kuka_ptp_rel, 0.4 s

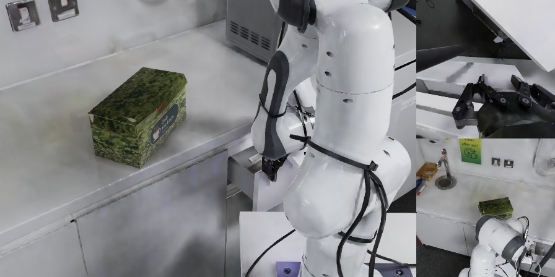R joints -50 8 -34 -163 -16 181 -16, 397 44 -89, 20 -6 -98, -61 78 -17, 75. Camera -651 217 784, 81 2 -59, 3 -100 0

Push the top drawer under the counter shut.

PTP_REL {A1 -11.88, A2 3.50, A3 12.19, A4 2.79, A5 -1.27, A6 6.65, A7 1.55}
GRIP(75.7)
